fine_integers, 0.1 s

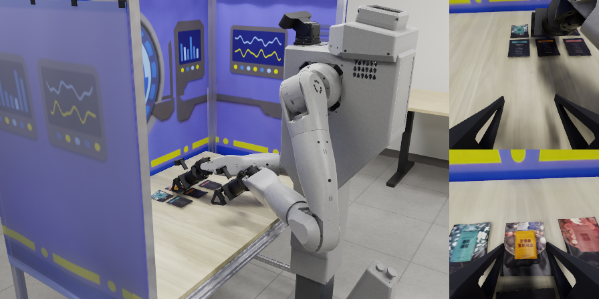R 669 62 14, 76 -2 -65, -3 -100 0, 74. L 377 139 72, 76 0 -65, 1 -100 1, 88. Camera -612 1464 884, 55 -76 -34, -81 -59 0
66904,6248,1393,28454,-420,13116,7377,37713,13908,7209,28470,145,13136,8845

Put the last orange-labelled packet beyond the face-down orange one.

67392,5969,1508,28342,-281,13215,6815,37873,14356,7169,28455,135,13252,8978
